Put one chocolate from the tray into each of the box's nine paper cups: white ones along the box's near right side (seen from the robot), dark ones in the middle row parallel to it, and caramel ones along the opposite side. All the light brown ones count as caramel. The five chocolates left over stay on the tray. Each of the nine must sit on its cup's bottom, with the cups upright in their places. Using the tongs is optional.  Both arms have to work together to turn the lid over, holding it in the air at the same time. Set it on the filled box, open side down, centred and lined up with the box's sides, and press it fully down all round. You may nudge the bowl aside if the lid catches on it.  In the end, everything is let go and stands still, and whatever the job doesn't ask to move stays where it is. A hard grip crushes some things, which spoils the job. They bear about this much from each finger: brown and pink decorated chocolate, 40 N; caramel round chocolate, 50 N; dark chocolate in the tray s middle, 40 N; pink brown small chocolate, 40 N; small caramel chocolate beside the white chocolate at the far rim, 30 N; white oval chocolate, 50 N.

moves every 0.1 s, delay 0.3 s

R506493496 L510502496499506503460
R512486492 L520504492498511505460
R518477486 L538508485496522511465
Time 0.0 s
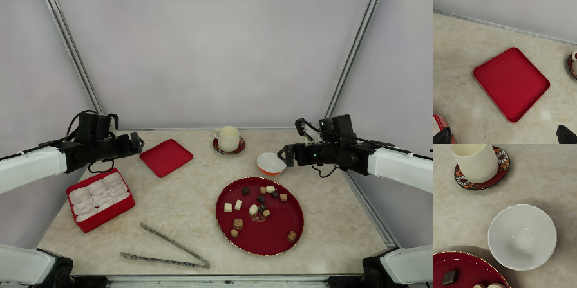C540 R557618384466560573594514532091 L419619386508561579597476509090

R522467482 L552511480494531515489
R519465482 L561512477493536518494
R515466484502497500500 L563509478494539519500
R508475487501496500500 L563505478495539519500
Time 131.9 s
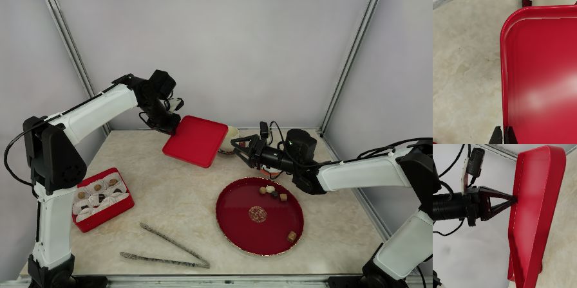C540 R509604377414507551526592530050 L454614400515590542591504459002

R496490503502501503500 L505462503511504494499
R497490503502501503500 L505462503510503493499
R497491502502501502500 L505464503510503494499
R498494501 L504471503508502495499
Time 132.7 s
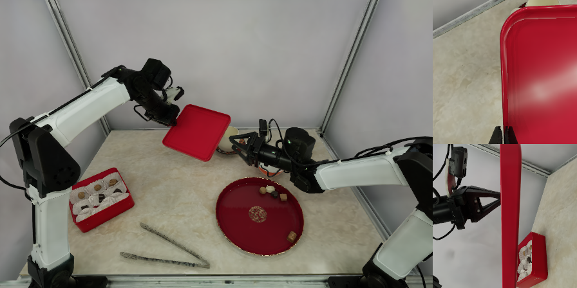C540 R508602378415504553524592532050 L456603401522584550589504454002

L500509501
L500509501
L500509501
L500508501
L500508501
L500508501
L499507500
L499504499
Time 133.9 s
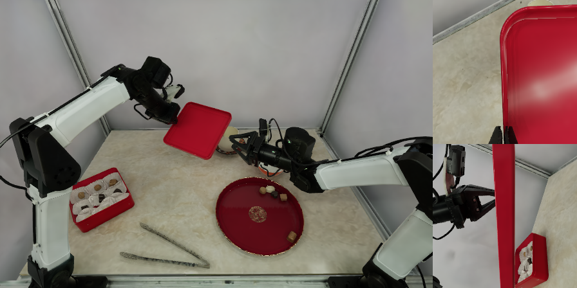C540 R508601378415504553524592532050 L457603401523583551589504454002

L499501498
R496500505 L499501498
R491499511498500500500 L499501499
R485499516
R482500516497500499500
R483503513497500498500
R483504510497500498500
R487505506
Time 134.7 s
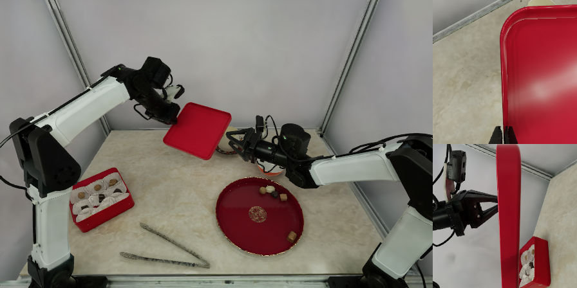C540 R505600382415503553523592532050 L457603401523584550589504454002

R490505505
R494505502
R496503501
R497502500
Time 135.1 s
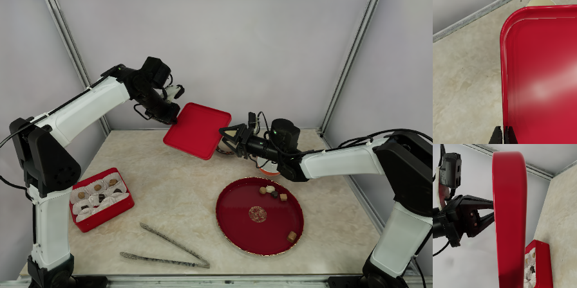C540 R500600385415504552524592531050 L457603401523584550589504454002

R498502500
R498502500499500500460
R499502500499500500460
R499502499499500500465
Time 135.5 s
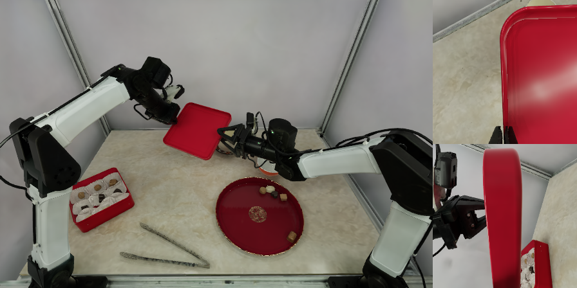C540 R499600386415505553524592530050 L457603401523584550589504454002

R499500499500500500485
R499500499500500500486
R499500499500500500486
R500500500502500499490 L500500500502500499499
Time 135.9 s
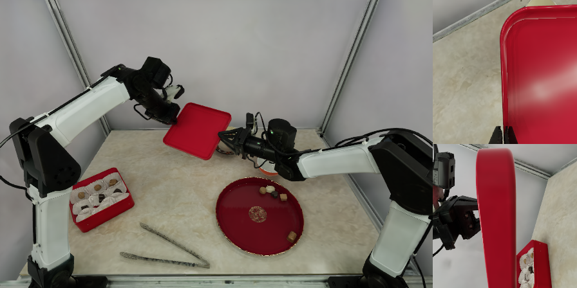C540 R499601386415506553524592529015 L456604401522584550589504454002

R500500500503500498490 L500500500504500498499
R501498501508500496490 L500499501508500495499
R502494502513500495490 L501493501513500493499
R503490503520500492490 L503487502519501490499
R504487504524500490490 L504484504524501488499
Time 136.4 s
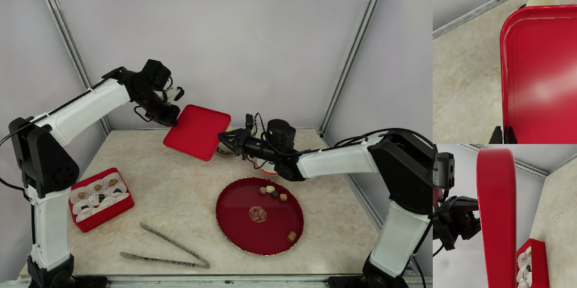C540 R499603386415508552526592528015 L456606401523584550589503455002

R505485505528501489490 L505482506528501486499
R505483505530501488490 L506479508530502486499
R504481505531500488490 L507477510531502485499
R505480506532501487490 L508475510532502485499
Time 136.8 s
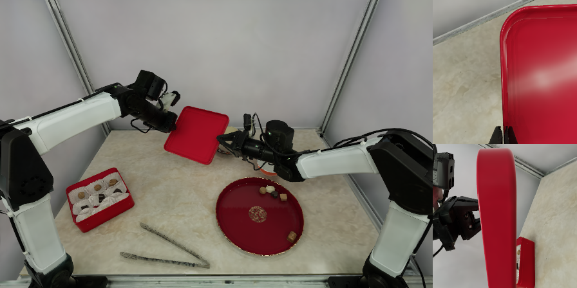C540 R498604385415509552533586540015 L455609399528575560590501457002

R505479506533500487490 L508474510533501485499
R505478505533500487490 L507473509533501485499
R504477504533500487490 L507472509534501485499
R504477503534499487490 L507471507534501485499
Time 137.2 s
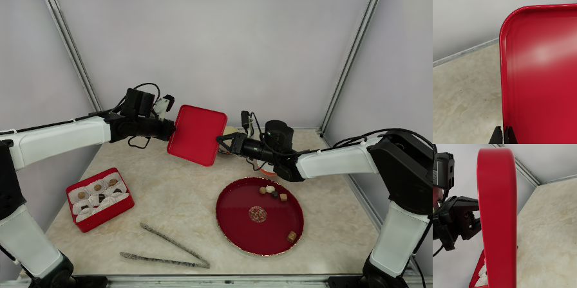C540 R497603384415508552542570558015 L455610400536556575590499457002

R503476502534499487490 L506470506534500485499
R503475501534499487490 L506469504534500485499
R503477500533499487490 L506471504534500485499
R504479499533499486490 L506474503534500485499
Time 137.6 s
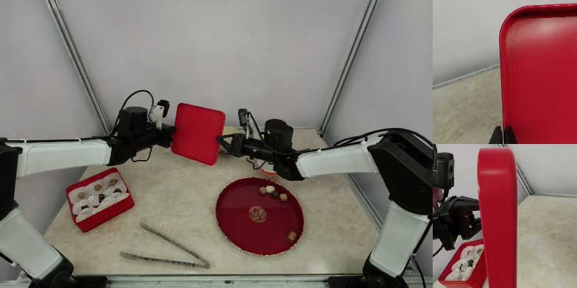C540 R497602385416506553549548573015 L456611401541531586591497458002

R504479499530499488490 L506474501531500486499
R503479498528499489490 L505473499529500488499
R503479497523498492490 L503473497524500490499
R503480496519498493490 L503474496520500492499
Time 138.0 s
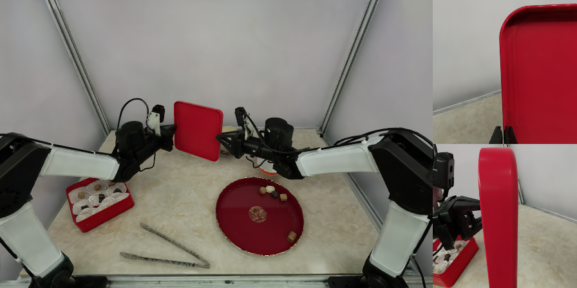C540 R496601385416503554553522582015 L456610403542504590591497458002

R503482496514498496490 L503477495515500495499
R503484496510498497490 L503480495512500496499
R503487496507499498490 L503484495509500497499
R503490496506499499490 L503487496507501498499
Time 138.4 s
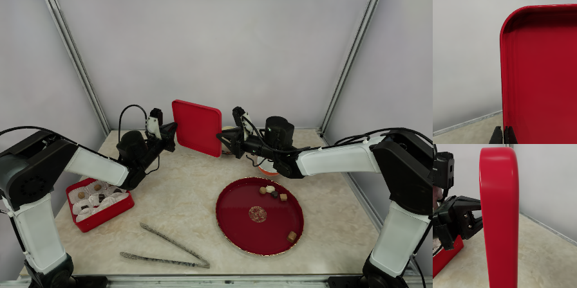C540 R496599385416500554554504584015 L457608404542486590590496458002

R503491496504499499490 L503489496506501498499
R503493497503499499490 L503491496505501498499
R503495498 L502494498503500499499
R502498499 L502497499
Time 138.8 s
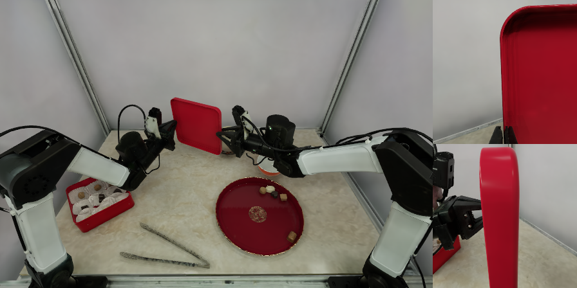C540 R496597384416499554554499584015 L457605404541481589591497458002

hold
hold
hold
L501500500500500500525
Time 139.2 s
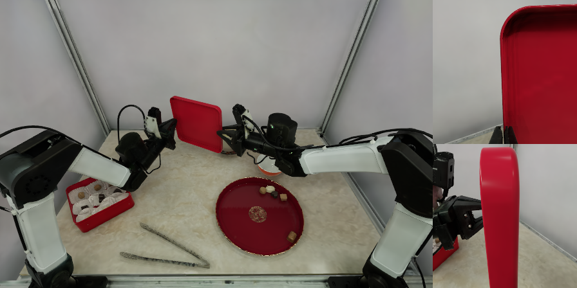C540 R497595383415498553553495585015 L457603403540477589591498458002

L501500500500500500525
L501501501500500500520
R500498500 L498504503
R500497500 L496505505
R500497500 L496504504
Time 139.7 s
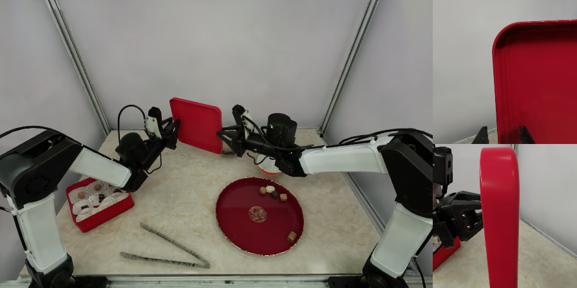C540 R496596383415499552552496585015 L458602402541475588590498457025

R500497501 L495506500496499503500
R501497501 L494507495493500504500
R501497501 L490510486488500507500
R500497500 L485510478484500509500
R500498500 L481507467487499515500
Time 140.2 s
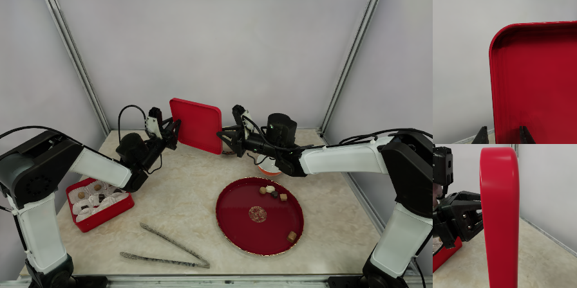C540 R496596383415500552552497585015 L459603402541476588590498457025

L481509462491497522500
R501501503504500499490 L485518464498496528500
R500503505507500497490 L489524469504495532500
R497506507514499494490 L493525472509495534525
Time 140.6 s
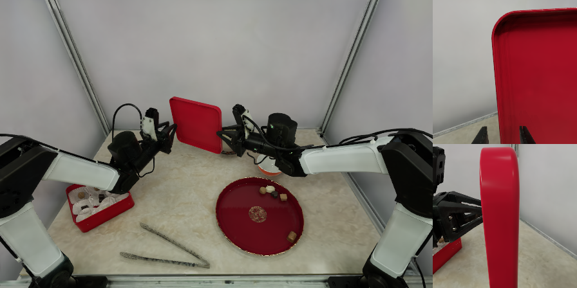C540 R496595383415498552552497585015 L455603396543488590590501457025

R494511508519498491490 L492522473512494535525
R490516512527496488490 L490512473516494534515
R487519515534495485490 L489504473518494532500
R485516517539494483490 L490500475519494532500
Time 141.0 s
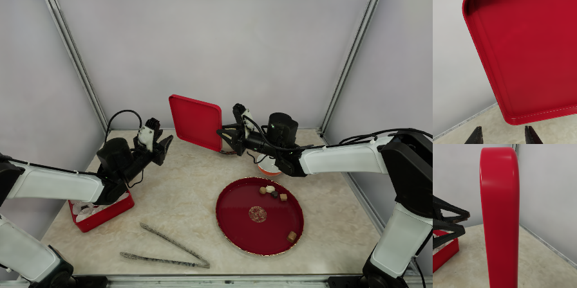C540 R496594383415495552552491585015 L452608387543497590587528459042

R484509516544493483490 L490499476520493531500
R484504515546493484490 L492498478519493532500
R484504514547492484490 L492498480519493532500
R484508514546492483490 L493498483518492532500
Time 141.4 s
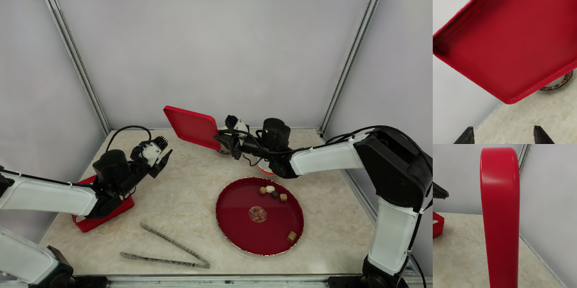C540 R493602385412494547545462581015 L451611379542498591573560467050

R484512514546493483490 L493500485517492532500
R484514514545493482490 L495502487515491533500
R484516514545493482490 L496503489514491533500
R486515513541493483490 L496502491513491530500
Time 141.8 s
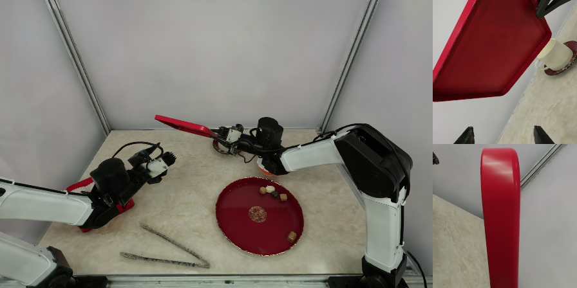C540 R488604388408489537533427560015 L451612374540497591551584480050

R488517512537494484490 L495504493511491528500
R490519510529495485490 L494505495508491524500
R491520509524496487490 L494506496506492520500
R493520508516497489490 L494506497504493515500
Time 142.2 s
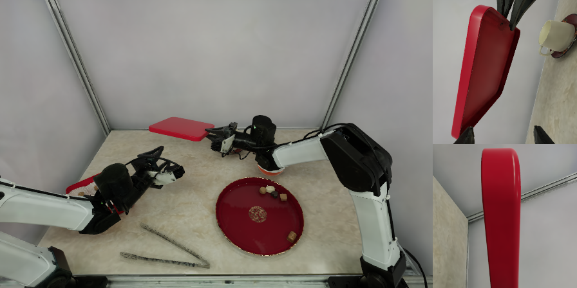C540 R484607391404488527519405526015 L452612370538496593523597494050

R495518508512498491490 L495506498503494512500
R497517507506499493490 L495506499501496508500
R498515507503499494490 L496505499500497504500
R499514506500499495490 L496503499
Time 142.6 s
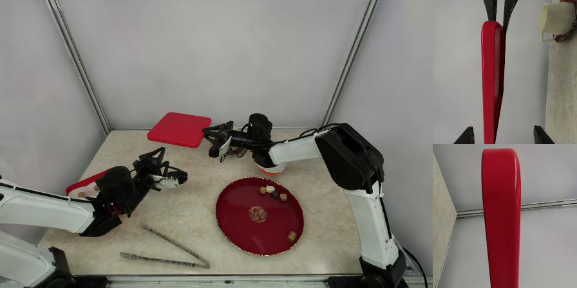C540 R482610393403490521510401503015 L452612369533496594505600502050

R499514506499499496490 L496503499
R499514506498500496490 L497503499
R499513505498500497490 L497503499
R499510503498500498490 L498503499
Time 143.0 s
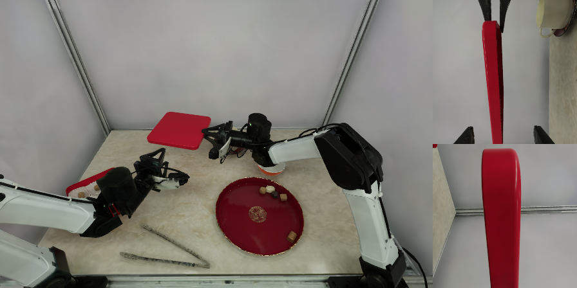C540 R482610393402492520508400497015 L452612369532497595500600503050

R499504501 L499503499
L499503499
R500497500 L499503499
R500496500 L499502499
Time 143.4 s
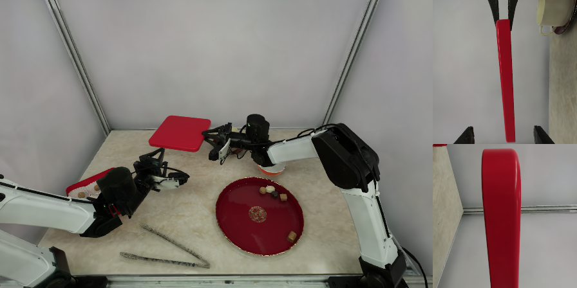C540 R481614394402495520505400499015 L452612369531497595500600503050

R500497499
R500497500
R500497500
R500497500
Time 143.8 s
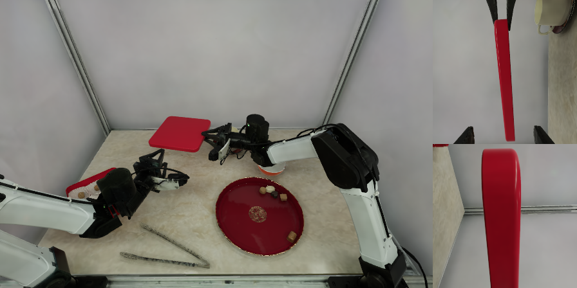C540 R481615394402495520505400499015 L451613369531497595500600503050

R500497500
R500497500
R500497500
R500498499
R500498500
R500498500
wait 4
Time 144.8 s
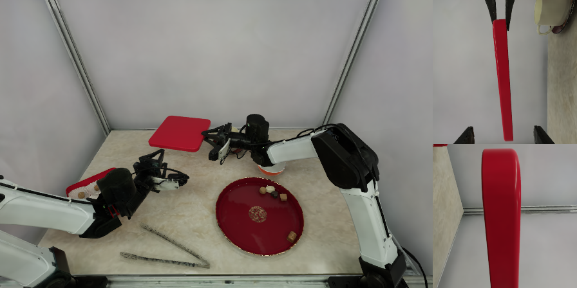C540 R481614394402495520505400499015 L451613369531498595500600503050

hold
L502500509
L504500517499500499500
L507500526
L512498534499500497500
L514495534499501497500
L514494530500501497500
L512494523
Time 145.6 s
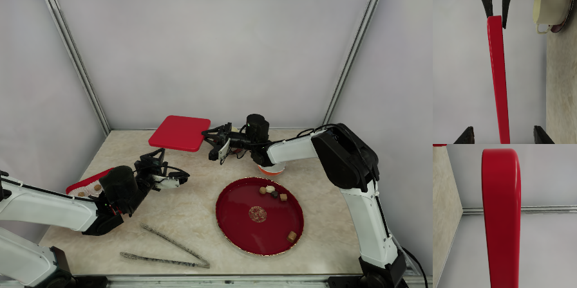C540 R481614394402495520505400499015 L451614372530499595500600501050

L510497519
L508498515
L505497513
L504496510
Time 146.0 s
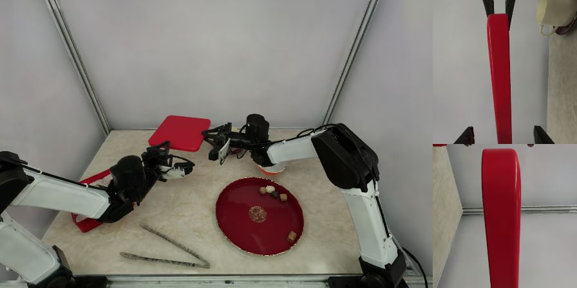C540 R481614394402495520505400499015 L454614380530499595502600500050

L504496509
L503497508500500499460
L503497508500500499460
L503497508500500499465
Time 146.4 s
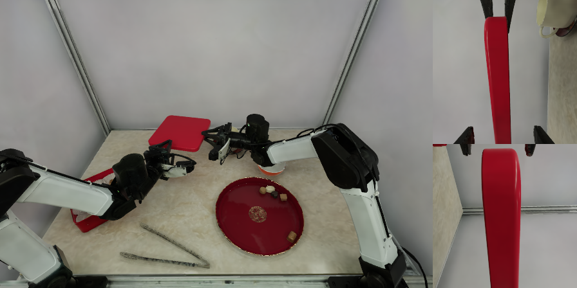C540 R481614394402495520505400499015 L455614381531499595502600500050

L502498507501500499486
R499500498 L501498505501500499486
R499500498 L500498502501499499486
R498500497 L499498501
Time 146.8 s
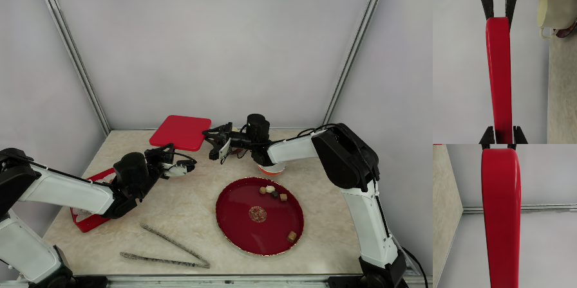C540 R482614395402495520505400499015 L456614382531499595502600500015

R498500497 L499498501
R498500497 L499498500
R498500497
R498500497
R498500497
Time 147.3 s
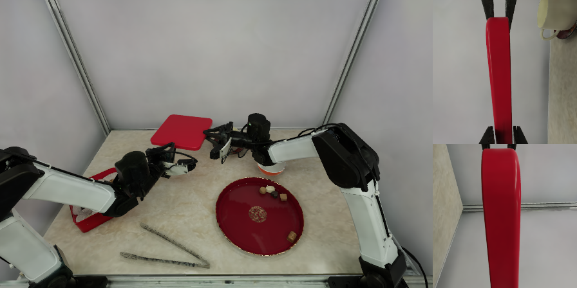C540 R483614396402495521505400499015 L456614383532499595502600500015

R498500497
R498500497
R498500497
R499500497
R499500498
R499500498
R499500498
R499500498
R499500498
R499501498
R499501498
R499501498
R499501498
R499501498
R499501498
R500501498
R500501498
R500501498
R500501498
R500501498500499499526
R500501498500499499526
R500501498500499499523
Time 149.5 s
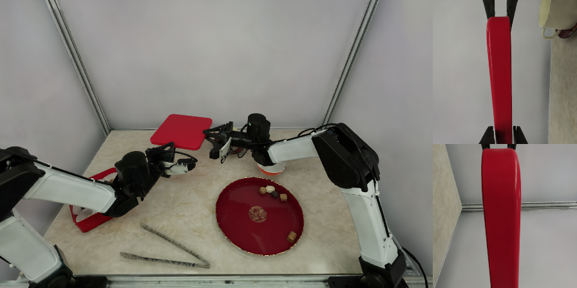C540 R482614396402494521506400499015 L456613383531499595503600501015

R506502507499503499500 L503500499
R511502515499506499500 L505500499500503501490
R510502514499506499500 L505500499500504501490
R509502513499505499500 L505500499500503501490
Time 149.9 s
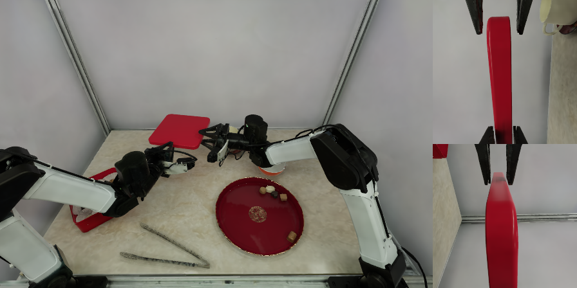C540 R479613391401494515506400498039 L455613383528498596503600501015

R514502508499504499500 L504500499
R517502503499503499500 L503500499
R525502496 L502500499
R531497492
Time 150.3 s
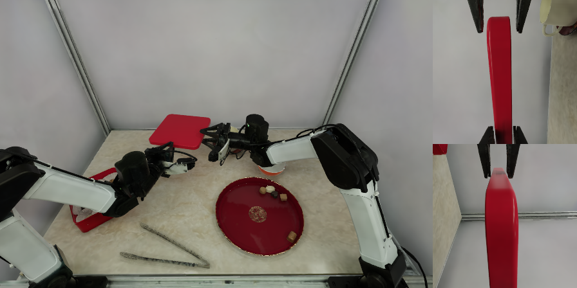C540 R481614393402494517506400498039 L455613383529499596503600501015

R543490485
R552484479503499502500
R555477471504497502500 L494502494499497501490
R553472466504496503500 L489503488499494501490
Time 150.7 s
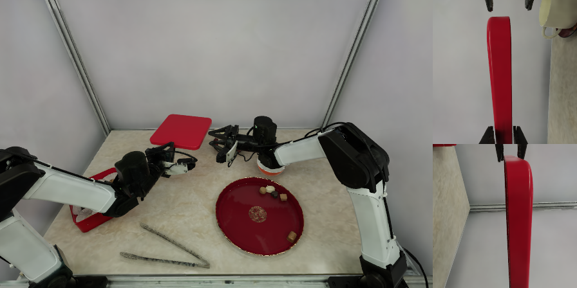C540 R489616393402497521503400502039 L456613383530499595503600500015

R544473465504495502540 L477507477497488501490
R537478467503495502540 L466510466496483500490
R528486473501495501536 L449514453495474500490
R522494478499496500512 L435517446493466499490
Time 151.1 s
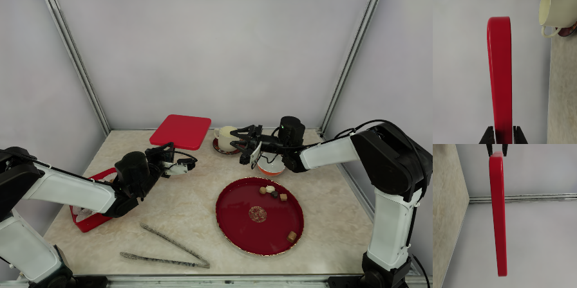C540 R508610386403496524504400500047 L455614382529499596503600500015

R515499484498496499507 L425521440492460499490
R509503488497496499500 L418524439491457500490
R504506493497496499500 L413528438491454502490
R500510496496497499500 L415542441488456505490
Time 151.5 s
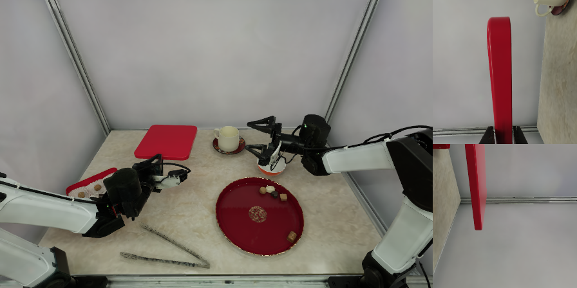C540 R519603379403493523506400496090 L446615367512502599504600498015

R498511497496497499500 L426530452492462509490
R498510498496498499500 L425526448494463510490
R498510498496498499500 L418519439497462509490
R498510498496498499500 L414515440500463510490
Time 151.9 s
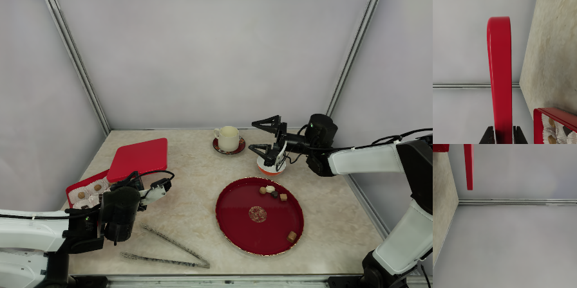C540 R521601377403493521506400495090 L432620353484512598512599490015

R498509499496498499500 L412510443504464511490
R498508499497498499500 L418500452507467511490
R498508500497499499500 L426492461509470511490
R499507501 L436488467509475510490
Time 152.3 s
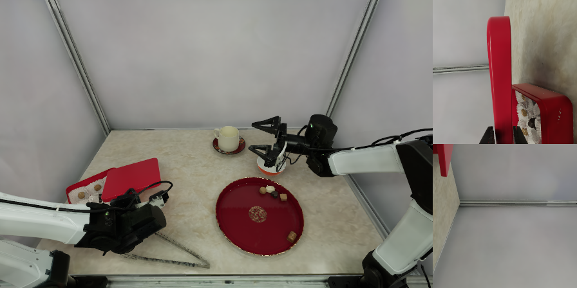C540 R521602376402493520506400495090 L426633347471525592513597478015

R499506502 L446484473507479510490
R499504501 L458481480506484509490
L470479487505490508490
L483479494505496508490
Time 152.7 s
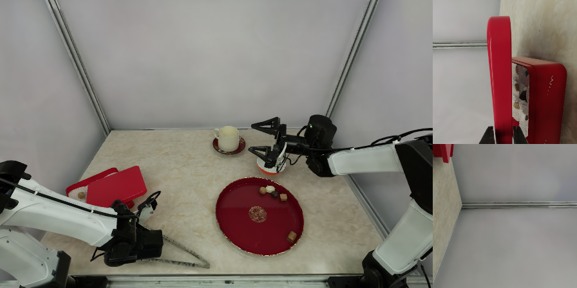C540 R521603376402494519505400497090 L416638340456522587515597483015

L489481497503500509490
L492483499501501511490
L494484499500502512490
L495486500500503513490
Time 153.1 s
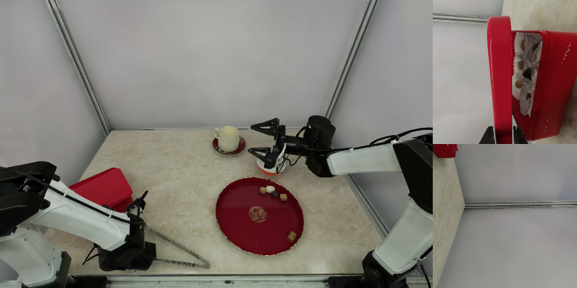C540 R521604376402495520505400498090 L409637336445520581519598489015

L496488500499503512490
L497489500499503510490
L498491501499502508490
L498493501499502506490
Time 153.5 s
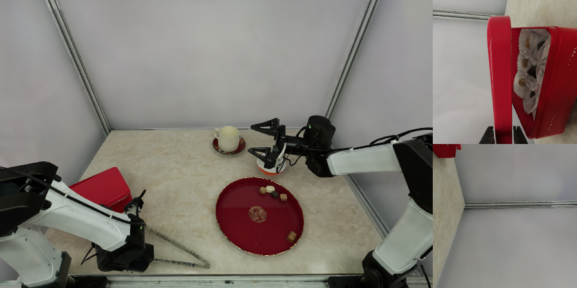C540 R521604376402495520505400498090 L408635335444518581517598490015

L499496501500501504490
hold
hold
L499501499
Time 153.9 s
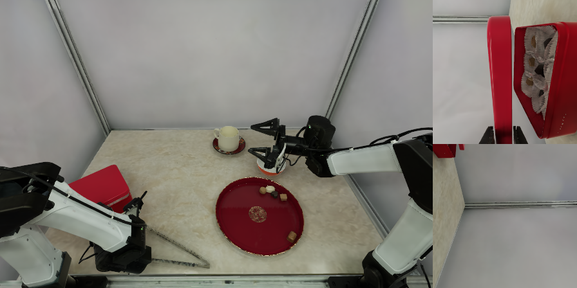C540 R521604376402495520505400498090 L408633335444514582510599489015

L499502499
L499502499
L499502499
L499502499
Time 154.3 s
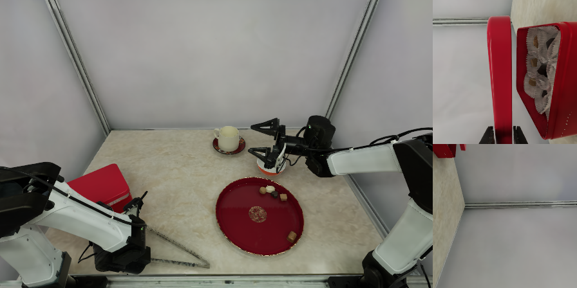C540 R521604376402495520505400499090 L408632335445513582508599489015

hold
hold
hold
hold
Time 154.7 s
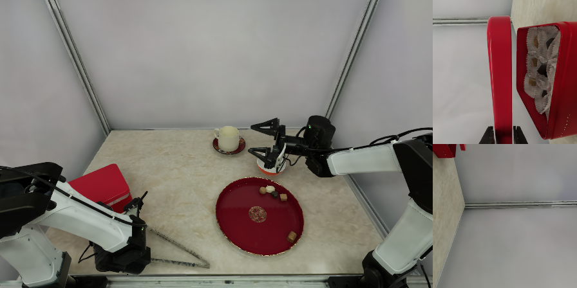C540 R521604376402495520505400499090 L408632335445513582508599490015

L496501503498499499490
L494501507
L489501513497499497490
L487500518497500496490
L489499520497502497490
L494498522498504499490
L498498523499505502490
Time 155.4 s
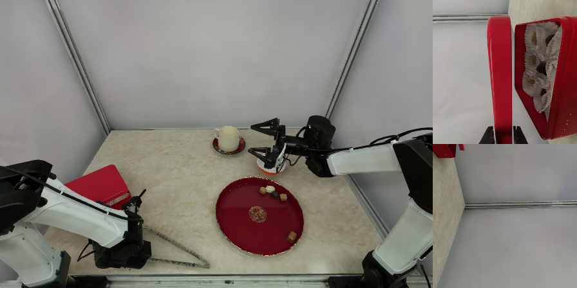C540 R521604376402495520505400499090 L405633337443517580511599487015

L499496524500505503490
L501499524501505503490
L501502524502504502490
L505506519503504502490
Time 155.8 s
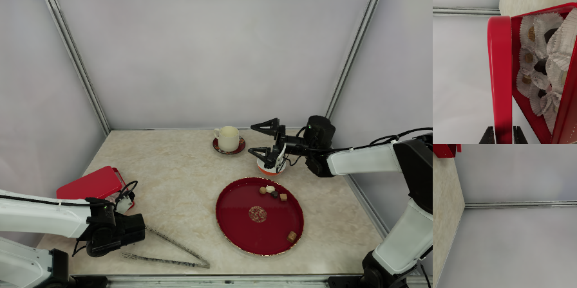C540 R521604376402495520505400499090 L399634341443525578517597481015

L509508514504503500490
L511508510503503499490
L508508507502502498490
L506507504501502498490
